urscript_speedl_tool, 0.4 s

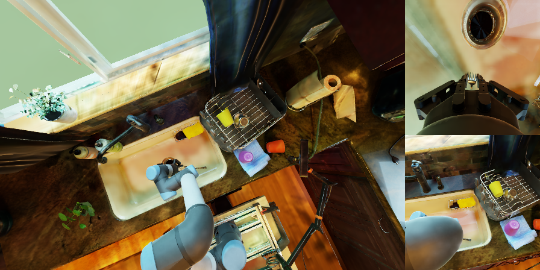R -141 1168 -63, 42 91 3, -7 0 100, 23. Camera 1032, 0 99 14, 100 0 0

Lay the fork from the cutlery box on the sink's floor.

speedl(in_tool([0.025, -0.001, 0.058, 0.00, 0.00, 0.00]), a=5)
rq_move(254)
